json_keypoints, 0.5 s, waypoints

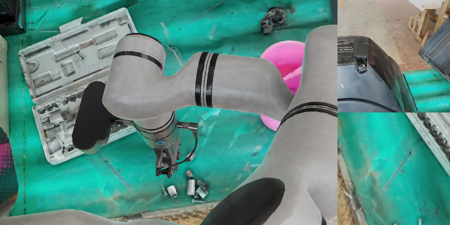R 238 -129 36, 0 0 -100, 95 -30 0, 12. L 524 219 368, 81 -13 -57, -16 -99 0, 62. Camera -31 -198 850, 40 8 -91, -11 -99 -13
{"right": {"points": [238.3, -128.5, 155.6, 222.7, -123.9, 35.7, 253.3, -133.6, 35.6]}, "left": {"points": [427.0, 235.3, 436.7, 517.4, 178.9, 368.0, 530.8, 259.9, 368.1]}}

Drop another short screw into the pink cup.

{"right": {"points": [245.1, -108.1, 150.1, 229.1, -103.2, 30.1, 260.8, -113.3, 30.1]}}
